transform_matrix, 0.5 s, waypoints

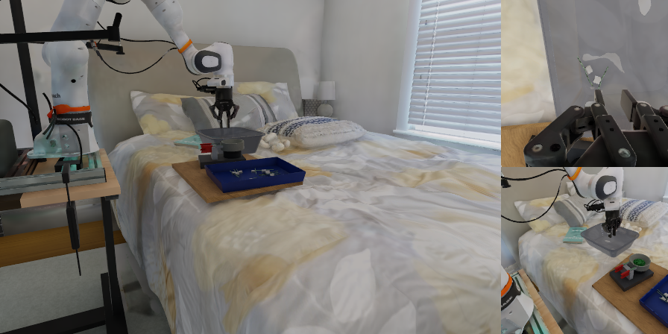R 586 100 152, 1 1 -100, 100 -3 1, 29. Camera 164 -1309 344, 35 90 -25, 93 -36 0
matrix: 0.033 0.999 0.008 0.586 0.999 -0.033 0.013 0.100 0.013 0.007 -1.000 0.152; gripper: 0.029

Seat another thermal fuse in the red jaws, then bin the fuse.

matrix: -0.042 0.999 0.011 0.535 0.999 0.042 0.008 -0.099 0.008 0.012 -1.000 0.162; gripper: 0.028
